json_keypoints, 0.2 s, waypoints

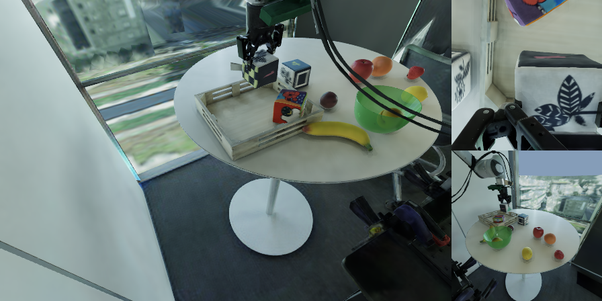R 693 180 143, 3 -3 -100, -10 99 -3, 69. Camera 162 535 449, 63 -26 -73, -45 -89 -7
{"arm": {"points": [689.4, 184.0, 262.9, 697.1, 136.1, 144.5, 688.0, 224.5, 141.6]}}

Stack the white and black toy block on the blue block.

{"arm": {"points": [714.7, 152.0, 265.6, 716.5, 128.0, 145.6, 711.8, 176.2, 145.6]}}
